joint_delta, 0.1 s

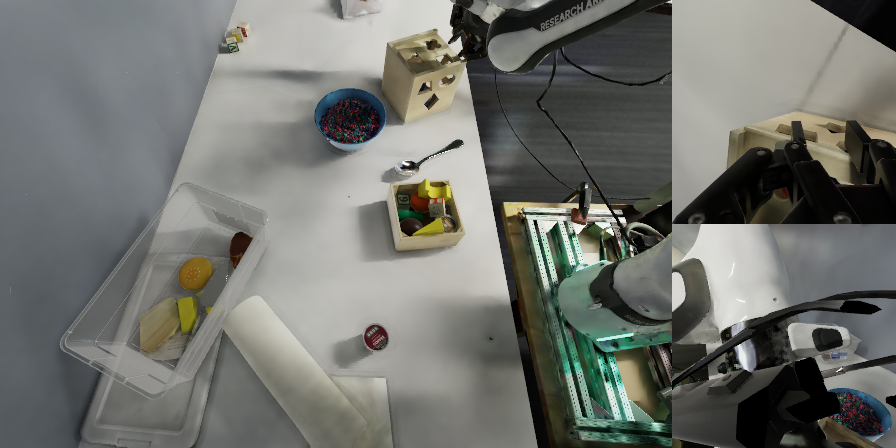R joints -14 8 -48 -133 -15 167 -78, 563 285 138, 50 8 -87, -73 -51 -46, 36. Camera -180 526 627, 45 5 -89, 6 -100 -2

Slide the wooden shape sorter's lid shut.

R495488511498519487483499
